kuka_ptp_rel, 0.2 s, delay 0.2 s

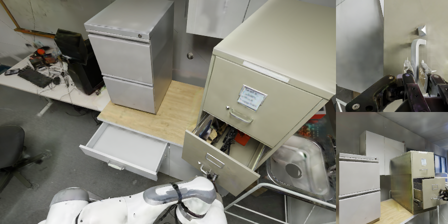R joints -13 -3 -43 -122 62 124 3, 460 -409 225, 78 18 -60, 62 -17 76, 13. Camera 96 -345 1110, 58 25 -77, 40 -92 0

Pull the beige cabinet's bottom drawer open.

PTP_REL {A1 -1.75, A2 -3.25, A3 0.33, A4 -2.54, A5 -2.51, A6 0.09, A7 0.31}
GRIP(0.2)
